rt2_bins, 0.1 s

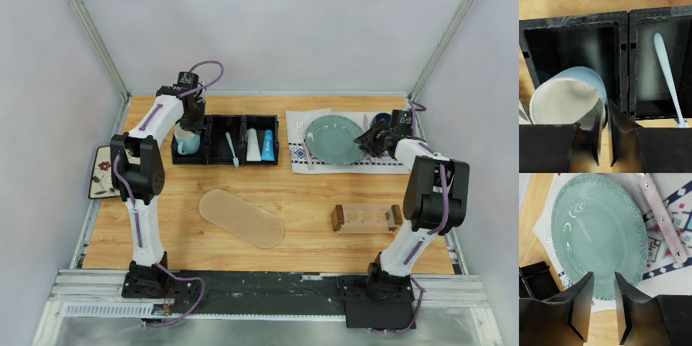R 455 -312 86, 70 14 -71, -47 -66 -59, 23. L 485 236 107, 45 -3 -89, -7 -100 0, 6. Camera -172 10 947, 51 2 -86, 2 -100 -1

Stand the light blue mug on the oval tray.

0 132 125 129 122 128 136 183 127 129 139 128 128 128 255
